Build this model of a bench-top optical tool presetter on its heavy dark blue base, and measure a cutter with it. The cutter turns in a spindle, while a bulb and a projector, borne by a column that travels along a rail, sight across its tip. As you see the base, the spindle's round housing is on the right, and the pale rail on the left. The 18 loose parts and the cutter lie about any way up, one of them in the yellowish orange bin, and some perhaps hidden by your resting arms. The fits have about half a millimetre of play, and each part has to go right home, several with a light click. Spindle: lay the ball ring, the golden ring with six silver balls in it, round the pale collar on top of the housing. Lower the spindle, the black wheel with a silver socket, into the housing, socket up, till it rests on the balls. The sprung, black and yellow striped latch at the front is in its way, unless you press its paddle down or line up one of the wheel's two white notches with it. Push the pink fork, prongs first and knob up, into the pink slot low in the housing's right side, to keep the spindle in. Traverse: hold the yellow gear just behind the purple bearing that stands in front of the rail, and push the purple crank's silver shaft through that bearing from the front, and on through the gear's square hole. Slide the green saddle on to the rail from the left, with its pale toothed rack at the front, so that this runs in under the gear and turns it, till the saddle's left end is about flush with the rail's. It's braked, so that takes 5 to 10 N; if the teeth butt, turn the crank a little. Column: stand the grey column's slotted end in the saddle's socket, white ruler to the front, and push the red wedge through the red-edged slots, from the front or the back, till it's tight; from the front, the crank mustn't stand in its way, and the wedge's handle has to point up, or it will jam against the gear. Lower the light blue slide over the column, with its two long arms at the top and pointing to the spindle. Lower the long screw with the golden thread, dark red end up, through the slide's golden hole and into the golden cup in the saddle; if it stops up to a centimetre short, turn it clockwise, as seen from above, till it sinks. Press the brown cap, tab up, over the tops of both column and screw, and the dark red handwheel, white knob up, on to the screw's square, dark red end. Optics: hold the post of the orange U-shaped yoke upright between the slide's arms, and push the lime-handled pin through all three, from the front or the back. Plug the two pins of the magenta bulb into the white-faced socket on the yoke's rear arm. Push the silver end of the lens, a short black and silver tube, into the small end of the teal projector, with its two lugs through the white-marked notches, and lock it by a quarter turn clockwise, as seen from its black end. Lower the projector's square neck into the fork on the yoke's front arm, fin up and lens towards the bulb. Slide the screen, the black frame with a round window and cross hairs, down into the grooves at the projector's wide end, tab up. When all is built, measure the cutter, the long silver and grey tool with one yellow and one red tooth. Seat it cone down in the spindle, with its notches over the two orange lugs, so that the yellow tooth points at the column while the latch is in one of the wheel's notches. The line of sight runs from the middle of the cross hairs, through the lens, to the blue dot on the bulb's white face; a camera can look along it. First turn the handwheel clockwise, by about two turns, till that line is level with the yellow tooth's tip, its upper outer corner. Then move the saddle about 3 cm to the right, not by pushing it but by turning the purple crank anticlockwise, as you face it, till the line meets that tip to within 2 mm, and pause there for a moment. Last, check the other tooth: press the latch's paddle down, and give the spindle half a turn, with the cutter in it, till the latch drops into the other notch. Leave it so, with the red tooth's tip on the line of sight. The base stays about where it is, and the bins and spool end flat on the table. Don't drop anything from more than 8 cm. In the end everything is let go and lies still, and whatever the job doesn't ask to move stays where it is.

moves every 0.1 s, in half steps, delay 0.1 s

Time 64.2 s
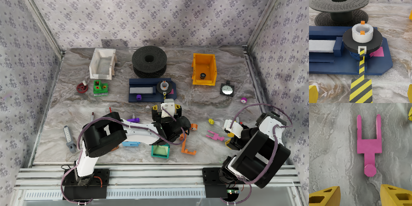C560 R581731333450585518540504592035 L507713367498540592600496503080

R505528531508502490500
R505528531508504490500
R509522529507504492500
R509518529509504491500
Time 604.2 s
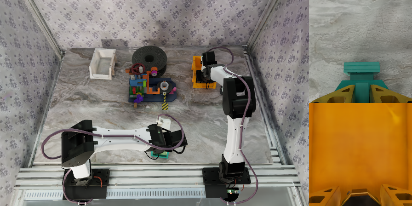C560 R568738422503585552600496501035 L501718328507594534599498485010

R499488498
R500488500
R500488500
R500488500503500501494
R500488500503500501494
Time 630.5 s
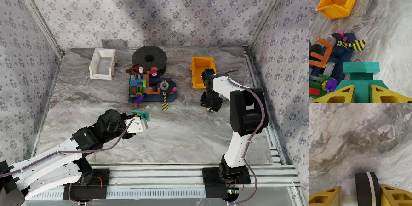C560 R570736370516599505587488453030 L482691342562556555528550418010

R497502508505502496490 L522472495510514484491
R495502509505502496490 L520472495510510484491
R497502508 L518472496510510484491
R497502508 L516472497509508485491
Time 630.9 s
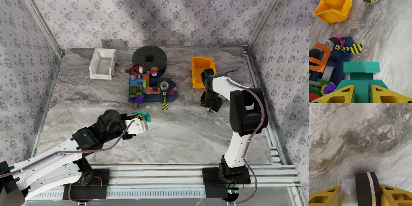C560 R570736370518598506587487453030 L483691341564555554526551418010

R497502508 L513472500508506488491
R497502508 L510478502507502490491
R497502508 L506486504504500494491
R497502508 L502494504
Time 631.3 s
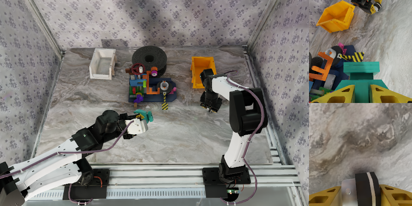C560 R570736370519598506587486452030 L485688341568550554526552419010

R498502505
R497502503
R497502503 L497504499
R496502502 L497504499
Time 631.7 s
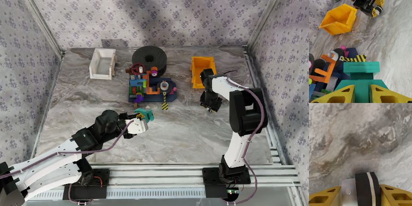C560 R570737371519598507587487452030 L485688341569549554526552419010

R498502501 L498504501
hold
R498502496
R499502494
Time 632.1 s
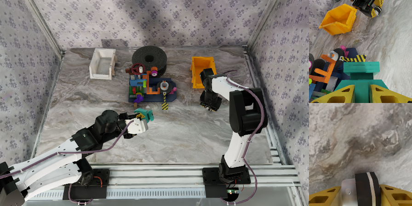C560 R570737372518598509587488452030 L485688341569549554526552419010

R501502493
R501502493
R500502496
R501500497500500500490
R502500499500500500521
R501500497500500500521
R501500497497500499515
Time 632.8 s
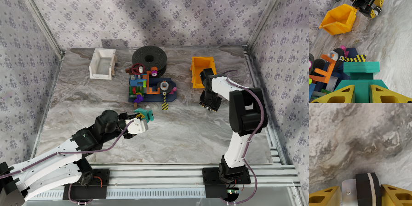C560 R569738372518598509587488452049 L485688341569549554526552419010

R502494495
R502490495
R502488495
R500480496
R499474494
R497460493
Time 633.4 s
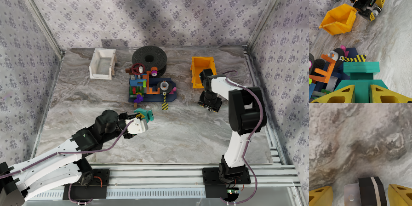C560 R569738372519598508587488452049 L485688341569549554526552419010

R496446495
R493430499
R493420499
R498422496511492504500
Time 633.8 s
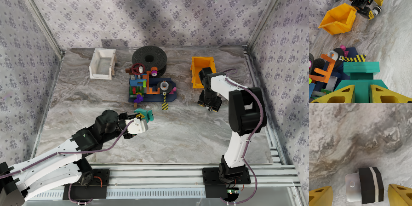C560 R568733372519598507587487452049 L485688341569549554526552419010

R506430493514484507500
R511444491519472509500
R516462486519462509500
R516478493524456509500
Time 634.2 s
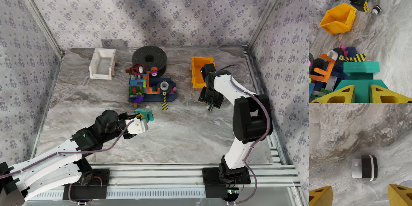C560 R568726370514598515591493460049 L485688341569549554526552419010

R515480509531454510500
R511478519536450512500
R509474524539450513500
R508474527542448514500
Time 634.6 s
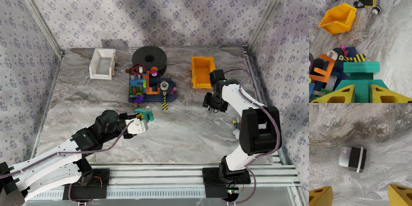C560 R572727368505596526598500478049 L485688341569549554526552419010

R506474528542448514500
R504474527543446513500
R502472528543446513500
R502472528545446512500
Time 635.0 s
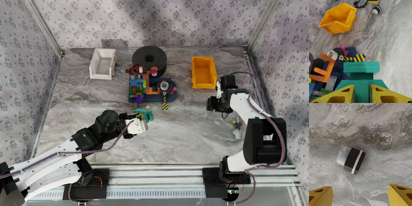C560 R574728368492593537600509499049 L485688341569549554526552419010

R502470528545444512500
R501470526547444512500
R500470524547444512500
R498470521549444511500
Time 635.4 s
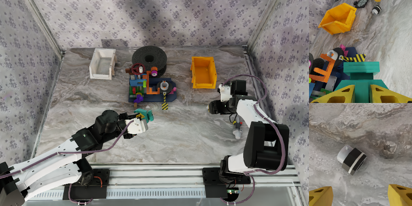C560 R576729369476586545596516521049 L485688341569549554526552419010

R498470521549442511500
R498472519549442511500
R499476518549442511500
R497486512547442512500
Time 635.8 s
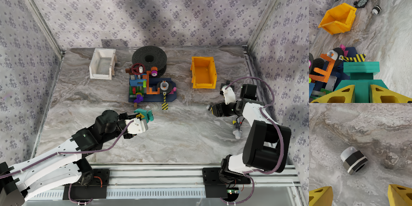C560 R578728371461577551588516544049 L485688341569549554526552419010

R496490506545444512500
R495490504546444514500
R497488503546444514500
R498486505543448513500
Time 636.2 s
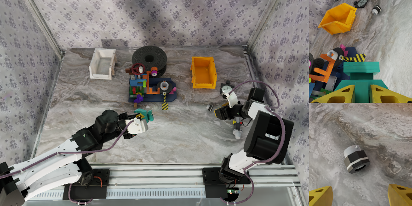C560 R578731372444567549575515565049 L485688341569549554526552419010

R499476507543452513500
R498472505541458512500
R496476502534464513500
R495478498528470514500
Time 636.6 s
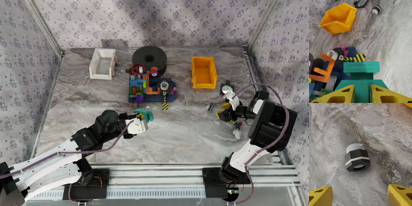C560 R579732373433558546560506580049 L485688341569549554526552419010

R497480497524476513500
R498480496522480514500
R499482498519482513500
R499486498517484514500
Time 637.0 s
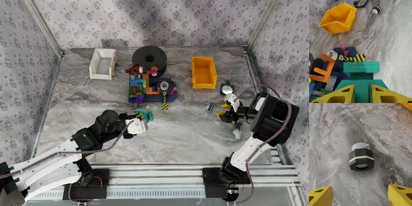C560 R578733373427554542551502586049 L485688341569549554526552419010

R497490499517488512500
R499490498515492513500
R498484501512494512500
R500480500510498513500
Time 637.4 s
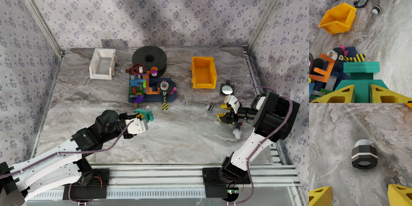C560 R578734373424552539545499589049 L485688341569549554526552419010

R499478503508500512500
R499476503506500513500
R499478503506502513500
R501478502506502513500
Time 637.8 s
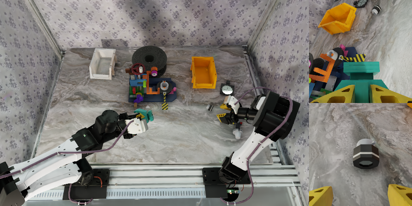C560 R578734373423551539545498590049 L485688341569549554526552419010

R501482502505502511500
R499486503503500507500
R498492501
hold
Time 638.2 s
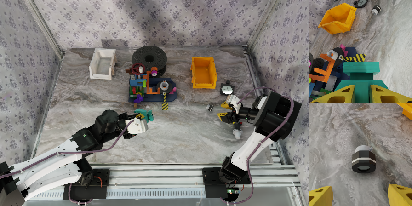C560 R578731374421546541545498589049 L485688341569549554526552419010

hold
hold
hold
hold
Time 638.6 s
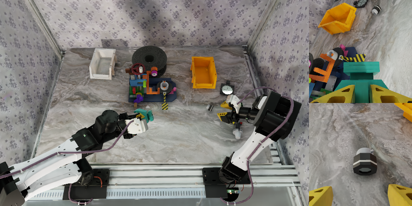C560 R577731373421546541545498589049 L485688341569549554526552419010

R488512512499502498500
R479520521501502497500
R478522523
R472526520
R476526520501504497500
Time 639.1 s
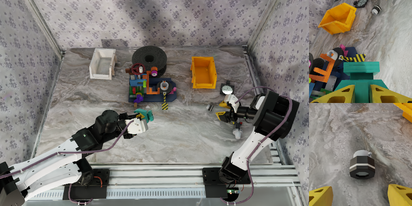C560 R575733376421546541545498589049 L485688341569549554526552419010

R477526517
R482520515
R485518516
R484518514
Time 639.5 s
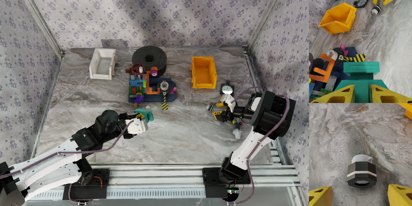C560 R573735377422546542547498588049 L485688341569549554526552419010

R481520511
R480518509
R481518511
R486514508
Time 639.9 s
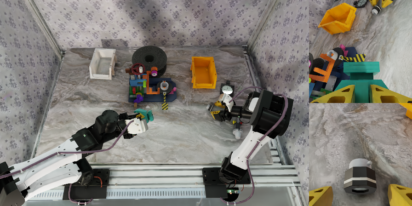C560 R571736379422546542547498588049 L485688341569549554526552419010

R490514507
R494512505
R493512503
R494510501
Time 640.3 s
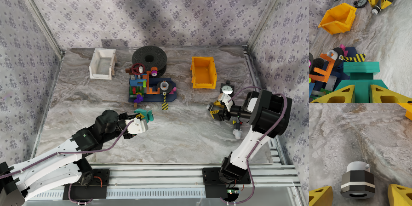C560 R571737379422546543547498588050 L485688341569549554526552419010

R494510501
R494508501
R499506503
R502504504
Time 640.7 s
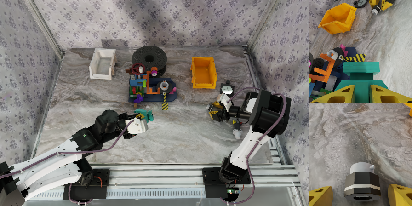C560 R569738379422546542547499588050 L485688341569549554526552419010

R503502503
hold
hold
hold
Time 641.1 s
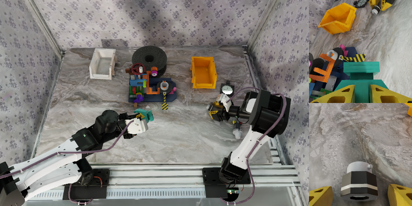C560 R570738379423547543547497588050 L485688341569549554526552419010

hold
R499500498500500500485
R499500498500500500485
R500498500500500500492
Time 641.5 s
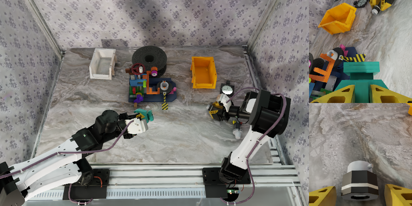C560 R570738379423547543547498588035 L485688341569549554526552419010

hold
hold
hold
R501498502502500499482
R501498502502500499482
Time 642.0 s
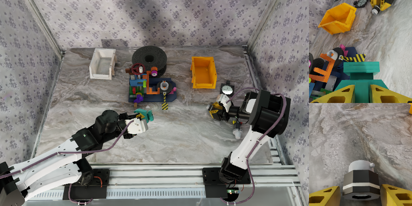C560 R570738379423547543547498588029 L485688341569549554526552419010

R501498502502500499488
R501498502502500499488
R501498502502500499488
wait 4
R500490500 L499500498
R500482500 L501500497
R500468500
